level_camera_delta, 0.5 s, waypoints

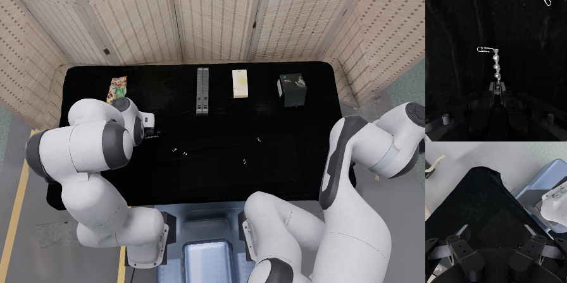R 455 846 246, -1 100 0, -68 0 -73, 85. L -329 1166 439, 0 100 0, 5 0 -100, 10. Camera 1188, 0 94 33, 100 0 0

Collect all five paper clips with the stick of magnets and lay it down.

R500500500500500500500 L514467506500500500490
